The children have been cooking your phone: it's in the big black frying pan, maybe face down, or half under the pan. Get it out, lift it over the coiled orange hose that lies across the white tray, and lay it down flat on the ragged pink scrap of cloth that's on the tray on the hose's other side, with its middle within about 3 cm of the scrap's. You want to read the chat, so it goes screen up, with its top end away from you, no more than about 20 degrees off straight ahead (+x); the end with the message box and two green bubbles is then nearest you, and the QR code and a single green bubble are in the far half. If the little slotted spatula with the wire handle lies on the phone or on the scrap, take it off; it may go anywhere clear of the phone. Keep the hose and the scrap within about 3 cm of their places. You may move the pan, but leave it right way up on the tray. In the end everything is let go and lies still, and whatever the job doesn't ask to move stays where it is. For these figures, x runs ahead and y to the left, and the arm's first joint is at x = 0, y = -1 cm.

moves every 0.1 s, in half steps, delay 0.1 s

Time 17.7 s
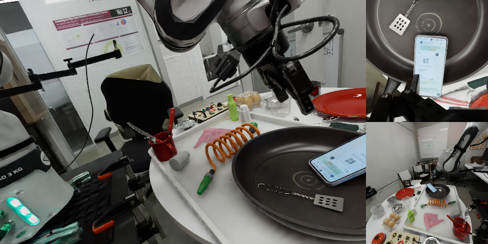C520 R551545337535594497504501600088e445411336

R560550474503512494500
R556552475501510496500
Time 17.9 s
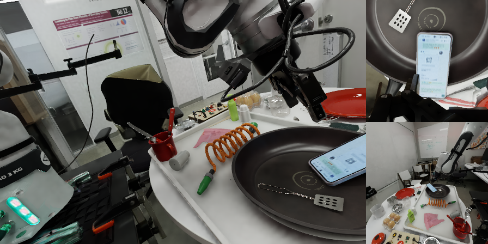C520 R555549334536593496506501600088e449415336

R550548481503508497500
R549544485503506497500
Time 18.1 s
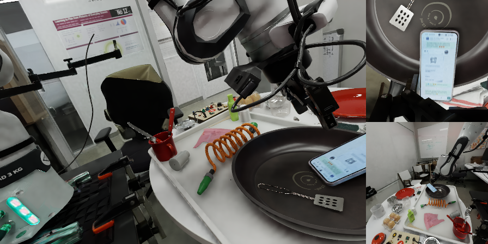C520 R558553332536593496508502600088e453418336

R545540487503506497500
R541534489503504497500
